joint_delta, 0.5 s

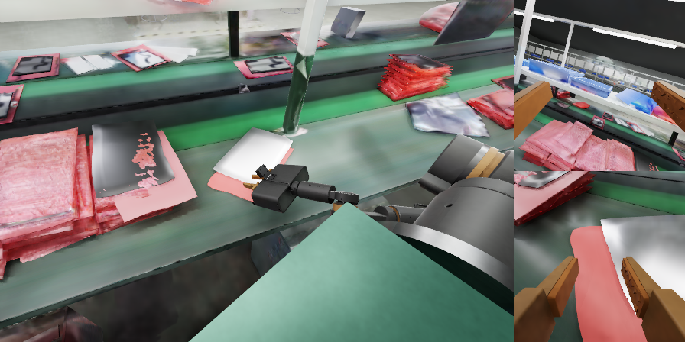R joints 90 -58 47 126 -24 -52 -130, 415 -347 63, 85 22 -47, 25 -97 0, 31. L joints -157 -6 44 -143 91 -93 113, 225 493 651, 96 -2 28, -11 -95 30, 72. Base. Head -41 50. Camera 89 -41 613, 47 -47 -75, -65 -76 6

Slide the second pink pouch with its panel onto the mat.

R539525493578552413480540 B500500500 E500499
